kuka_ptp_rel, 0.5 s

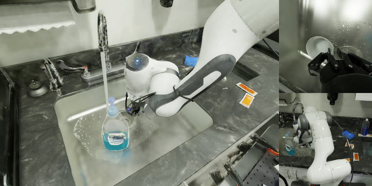R joints 19 46 5 -103 -35 147 34, 600 222 -116, 13 -22 -97, -27 93 -25, 35. Camera 257 530 467, 54 -46 -71, -58 -81 8

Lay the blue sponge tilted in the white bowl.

PTP_REL {A1 -2.12, A2 -12.16, A3 3.42, A4 -6.23, A5 4.40, A6 -5.83, A7 -4.87}
GRIP(88.1)
